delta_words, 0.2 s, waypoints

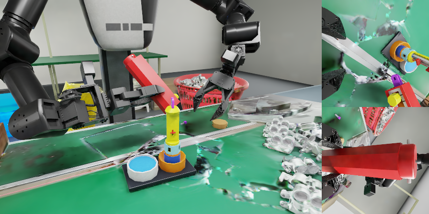R -9 174 599, 84 -1 53, 43 -58 -69, 47. L 148 275 658, -53 79 -32, -80 -33 51, 62. Camera 366, -1 34 94, 100 2 0

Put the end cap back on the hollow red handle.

R right 0 tipaway 0 close 16 L right 21 down 15 away 12 tipaway 4 cw 2 tipright 7 open 12
